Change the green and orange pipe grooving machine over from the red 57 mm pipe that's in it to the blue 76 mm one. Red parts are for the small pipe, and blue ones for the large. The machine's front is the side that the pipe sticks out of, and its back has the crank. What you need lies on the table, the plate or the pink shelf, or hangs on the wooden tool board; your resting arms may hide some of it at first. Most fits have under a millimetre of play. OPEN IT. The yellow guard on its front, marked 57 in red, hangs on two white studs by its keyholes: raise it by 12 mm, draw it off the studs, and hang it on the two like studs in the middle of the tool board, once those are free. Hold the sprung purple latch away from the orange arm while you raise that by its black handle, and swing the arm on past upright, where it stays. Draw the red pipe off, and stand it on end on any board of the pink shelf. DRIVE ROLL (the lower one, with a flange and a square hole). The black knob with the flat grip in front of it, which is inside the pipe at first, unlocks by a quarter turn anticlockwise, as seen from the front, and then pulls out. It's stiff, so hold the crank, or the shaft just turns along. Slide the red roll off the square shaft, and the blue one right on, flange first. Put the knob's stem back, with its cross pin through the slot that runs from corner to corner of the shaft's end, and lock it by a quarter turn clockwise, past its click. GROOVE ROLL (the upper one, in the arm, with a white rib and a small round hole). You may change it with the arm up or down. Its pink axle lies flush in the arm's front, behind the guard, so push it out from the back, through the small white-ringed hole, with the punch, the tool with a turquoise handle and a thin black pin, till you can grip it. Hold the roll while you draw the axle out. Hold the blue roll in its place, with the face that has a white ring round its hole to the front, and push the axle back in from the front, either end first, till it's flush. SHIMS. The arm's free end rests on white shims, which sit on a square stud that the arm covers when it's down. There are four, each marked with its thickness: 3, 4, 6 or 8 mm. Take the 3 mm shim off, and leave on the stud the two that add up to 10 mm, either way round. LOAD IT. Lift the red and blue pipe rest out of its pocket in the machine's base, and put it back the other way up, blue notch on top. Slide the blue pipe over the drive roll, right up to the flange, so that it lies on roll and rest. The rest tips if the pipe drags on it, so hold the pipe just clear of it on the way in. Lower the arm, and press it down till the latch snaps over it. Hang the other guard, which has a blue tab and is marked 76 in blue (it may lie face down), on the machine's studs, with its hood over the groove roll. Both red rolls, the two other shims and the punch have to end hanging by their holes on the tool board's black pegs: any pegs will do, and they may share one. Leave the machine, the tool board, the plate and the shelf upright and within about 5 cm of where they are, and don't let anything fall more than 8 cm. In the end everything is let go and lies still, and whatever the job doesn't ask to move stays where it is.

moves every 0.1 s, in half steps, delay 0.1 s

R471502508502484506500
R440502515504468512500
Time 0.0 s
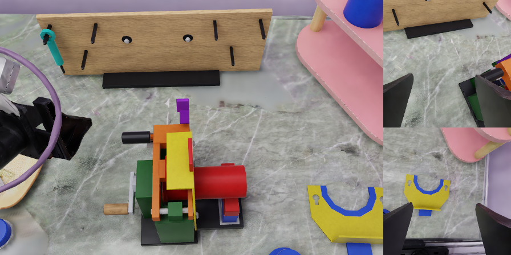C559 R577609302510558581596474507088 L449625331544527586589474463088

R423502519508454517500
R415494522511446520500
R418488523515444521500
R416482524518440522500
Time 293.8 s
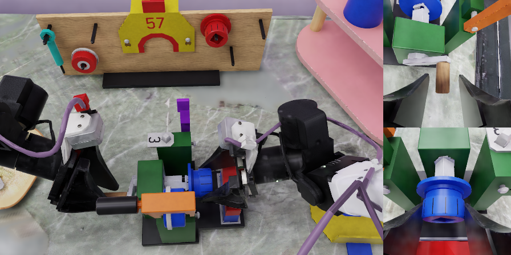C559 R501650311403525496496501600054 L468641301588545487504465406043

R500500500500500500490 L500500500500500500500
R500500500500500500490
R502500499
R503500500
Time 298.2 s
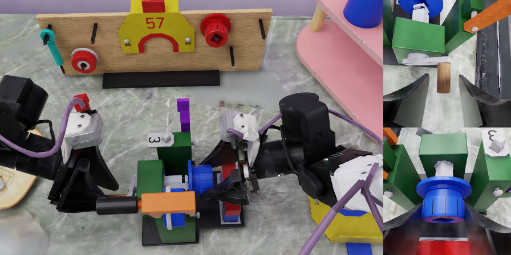C559 R502648312403524495495504600054 L468641301588545487504465406043

R500508500
R502506499
R500504497
hold
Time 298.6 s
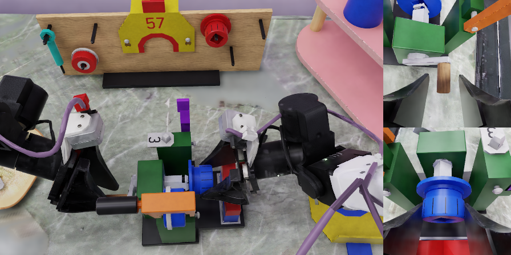C559 R502648312403525495496504600054 L468641301588545487504465406043

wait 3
R499502496
R498502494
R495504494
R492504493
R492504493
R491502495
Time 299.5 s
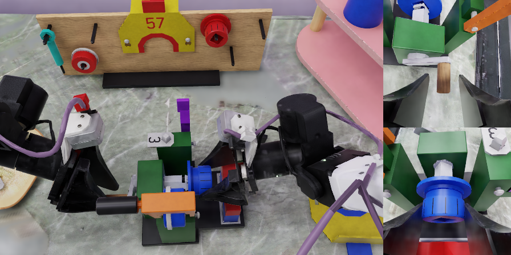C559 R501649312403525495496504600054 L468641301588545487504465406043

R492502496
R496502498
hold
hold
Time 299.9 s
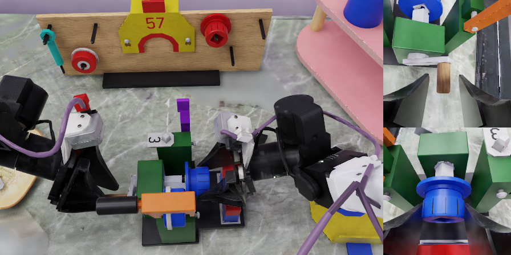C559 R500649311403525495496505600054 L468641301588545487504465406043

hold
R493500498
R486500499
R486500499
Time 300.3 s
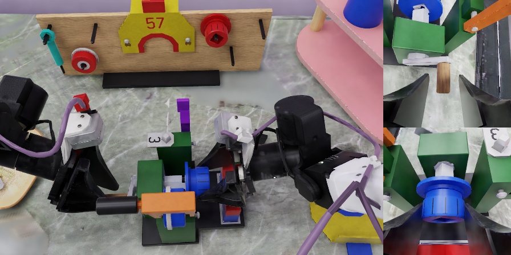C559 R500649311403525495496505600054 L468641301588545487504465406043

R486500499
R486500499
R486500499
R484500500
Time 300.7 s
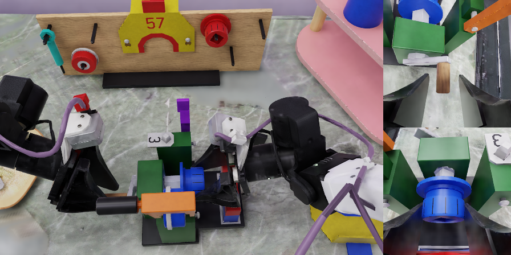C559 R498649311403525495496503600054 L468641301588545487504465406043

R483500498
R483500498
R482500499
R500500500500500500490
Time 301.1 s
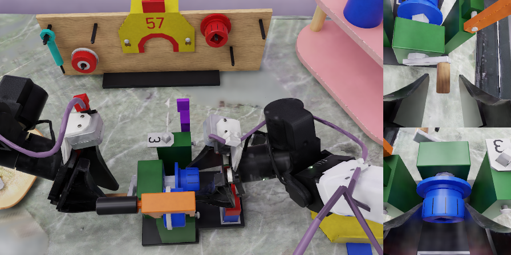C559 R495649311403524496496502600054 L468641301588545487504465406043

R500500500
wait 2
R497500503
R491500505496502498490
R487500506
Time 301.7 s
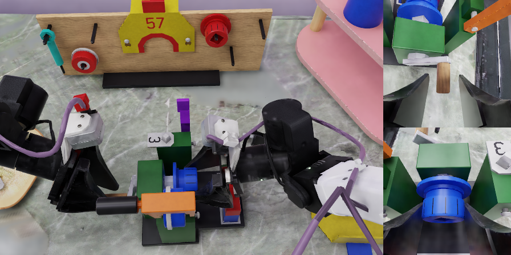C559 R495649311403524496496502600054 L468641301588545487504465406043

R481500505495502497490
R478498505493500498490
R483500504495500497490
R486498501495500497490
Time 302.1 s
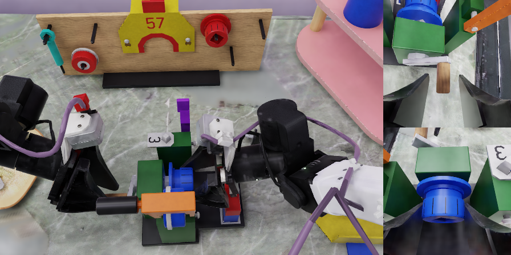C559 R493649311403524496496503600054 L468641301588545487504465406043

R486498499495498497490
R487498497
R492498499
R494498499
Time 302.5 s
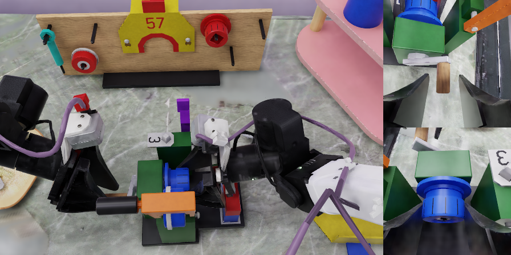C559 R491649311403525495496503600054 L468641301588545487504465406043

R494500499
R494498499
R494498499
hold
hold
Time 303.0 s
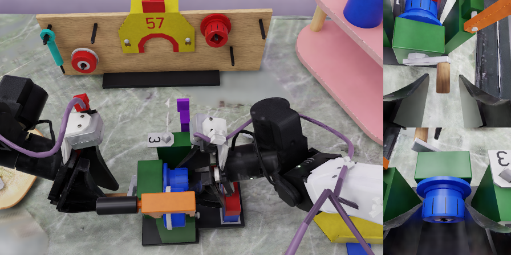C559 R491649311403525495496504600054 L468641301588545487504465406043

R500500500
hold
R503500500
hold
R502500499500500500514
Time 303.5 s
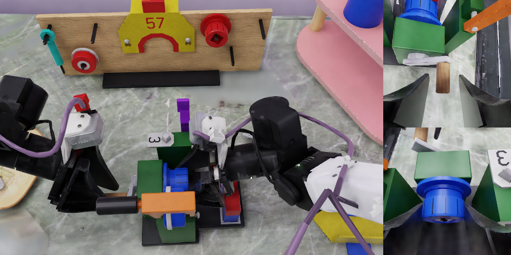C559 R491649311404526495496505600054 L468641301588545487504465406043

R502500499500500500509
R502500499500500500508
R503500500
hold
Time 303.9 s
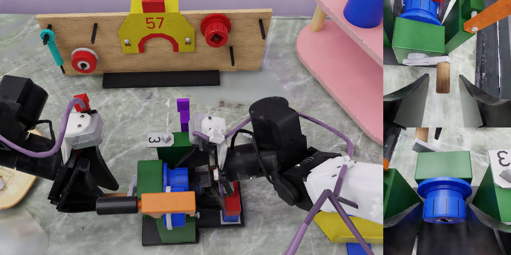C559 R491649311404526494496505600063 L468641301588545487504465406043

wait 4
R522498492497496500500
R543496483496492498500
R561492479493490498500
R576488480493492498500
R583490492487496497500
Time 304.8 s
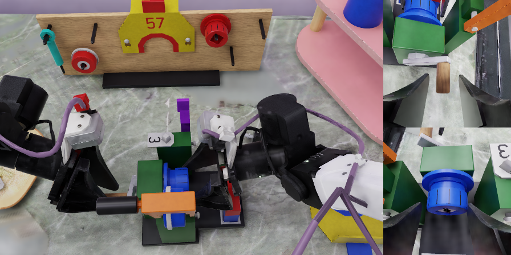C559 R494648310404526492494507600063 L468641301588545487504465406043

R586492505485498497500
R580494513483500495500
R571490530491502495500
R565494535497500493500
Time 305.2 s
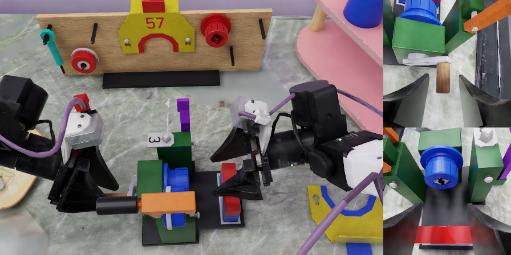C559 R508644314404526494496511599063 L468641301588545487504465406043

R564500544500500490500
R548512528497500490500
R545522528499504486500
R544528532502508483500
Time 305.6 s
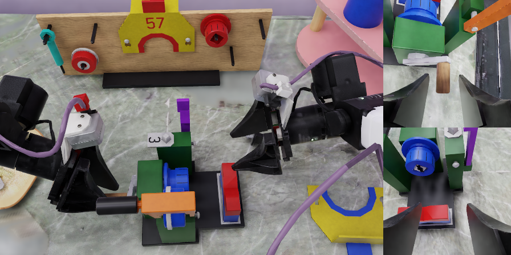C559 R515641324404529497499507600063 L468641301588545487504465406043

R552530558508514478500
R549530558509514480500
R550534562509518485500
R548538566511520491500
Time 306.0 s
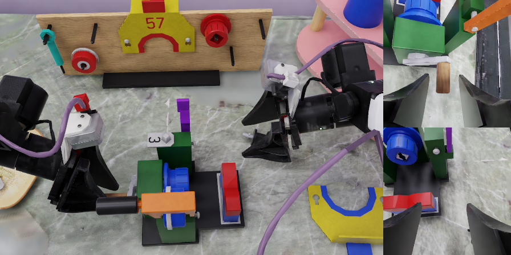C559 R520642331406535503504503600063 L468641301588545487504465406043

R549538573513522497500
R543532573514522499500
R536540554507520502500
R528548534500518503500
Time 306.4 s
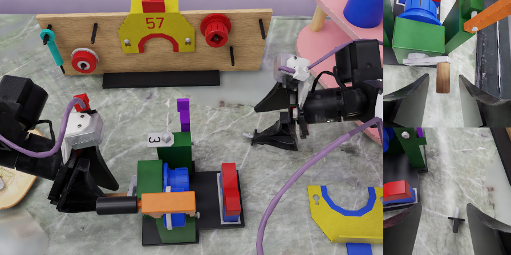C559 R527645341407535514514496599063 L468641301588545487504465406043

R525558518493516503500
R522558511490514503500
R519550508491512505500
R517542505493510503500
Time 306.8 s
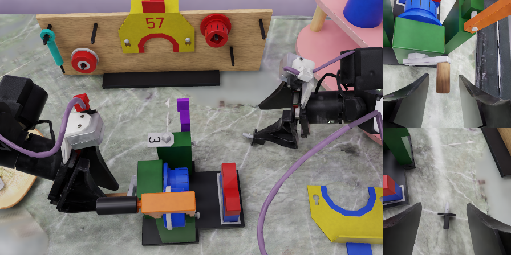C559 R529650345408533520520496598063 L468641301588545487504465406043

R517540502493510503500
R516538500493508503500
R514540499491508505500
R513538497491506505500
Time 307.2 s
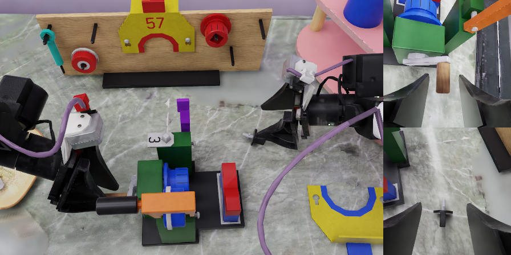C559 R530652346408532523523496597063 L468641301588545487504465406043

R511534494491506502500
R508528491491504502500
R507522489494502502500
R506522488493502501500
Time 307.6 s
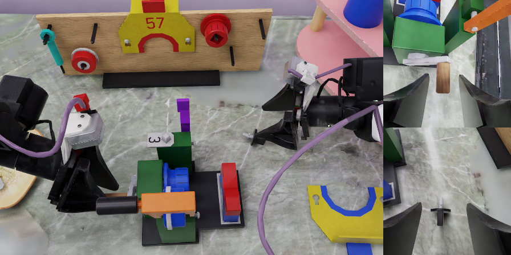C559 R531654347408531525525497597063 L468641301588545487504465406043

R507524487493502501500
R507524487491502502500
R507522489493502501500
R505514493
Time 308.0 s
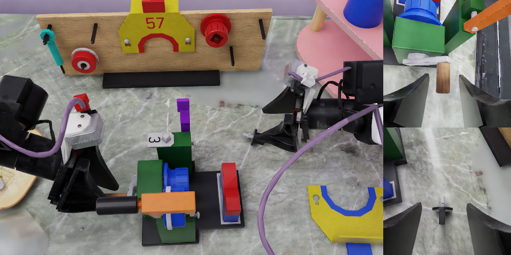C559 R532656346408531525526499597063 L468641301588545487504465406043

R500504497
R499500498
hold
hold
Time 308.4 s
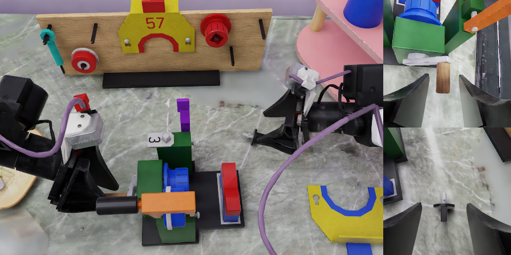C559 R532657346408532525526500596063 L468641301588545487504465406043

R500496500501500502474
R500492503501500502474
R496514501503500500481
R493530501
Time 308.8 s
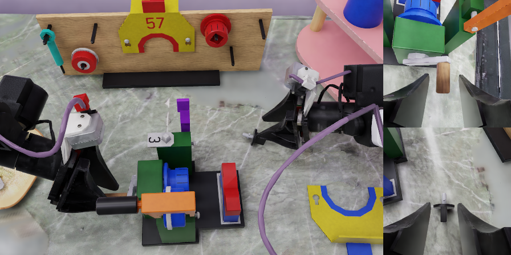C559 R532657346408531525526500596038 L468641301588545487504465406043

R492542499
R492544499503498500500
R493534503
R494524505506498501500
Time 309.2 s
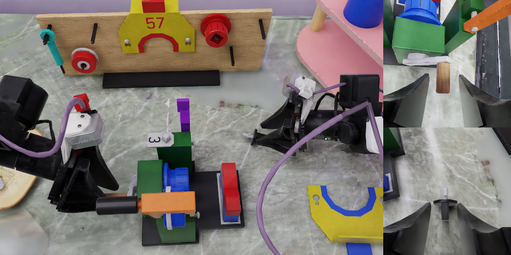C559 R532664345408531525527501596037 L468641301588545487504465406043

R494514505
R494514502
R494514499
R493516498500498500500
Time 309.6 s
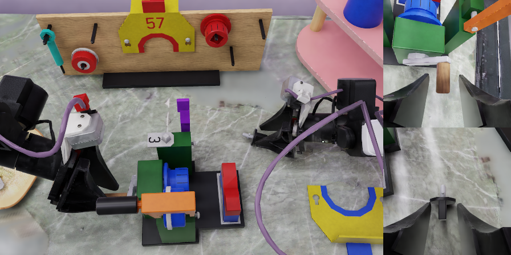C559 R532667346408531526527499596037 L468641301588545487504465406043

R493520495
R493516495497498500500
R495512497
R495506497
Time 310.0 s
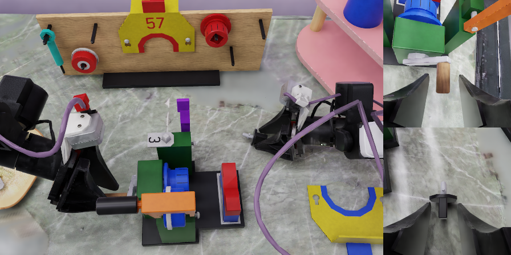C559 R532669346408531526527500596037 L468641301588545487504465406043

R493502498
R493500498
R494500499
R494500499
R494500499
R494500499
R494500499
R496500498
R497500500
hold
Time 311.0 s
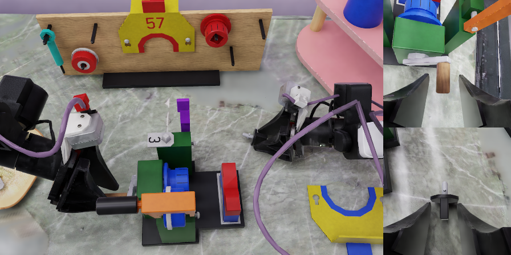C559 R532670345408531525526501596037 L468641301588545487504465406043

hold
hold
R500500500500500500462
R500500500500500500462
R501500502500500500475
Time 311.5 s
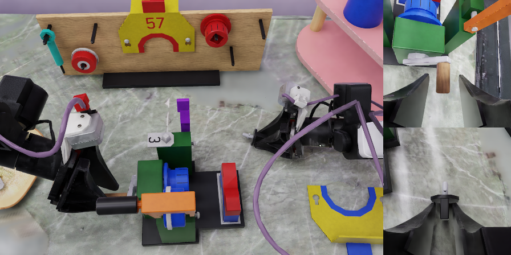C559 R532670345408531525526501596017 L468641301588545487504465406043

R501500502500500500491
R501500502500500500491
R501500502500502500491
hold
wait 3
